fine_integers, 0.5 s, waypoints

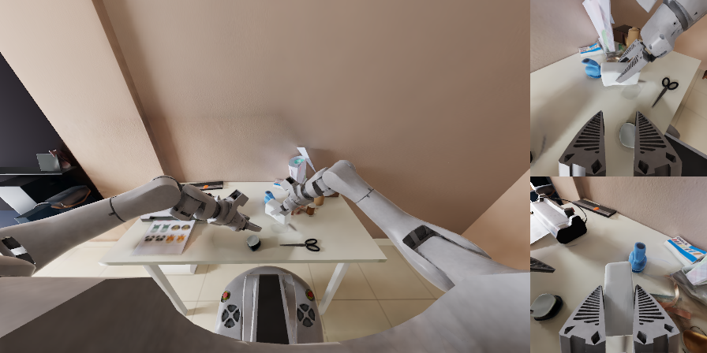R 341 -51 75, 44 42 -80, 70 -72 1, 73. L 230 71 91, 44 -47 -77, -73 -69 0, 73. Base. Camera -236 22 614, 86 -1 -51, -1 -100 0
34126,-5074,7455,-25669,-10505,-8725,7271,22975,7129,9108,24984,-10808,9120,7259,0,0,0

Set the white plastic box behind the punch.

39137,7209,7014,-25717,-10242,-8664,3157,22974,7111,9127,24972,-10802,9140,7311,-15,-20,-1
